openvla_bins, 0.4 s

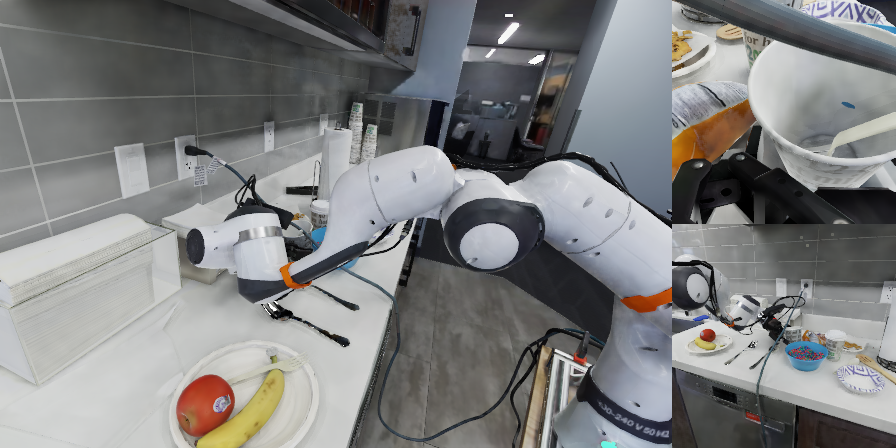R -104 62 901, 46 5 89, 84 30 -45, 89. Camera 491, 11 -91 -40

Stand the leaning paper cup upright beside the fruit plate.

129 124 126 128 128 128 218
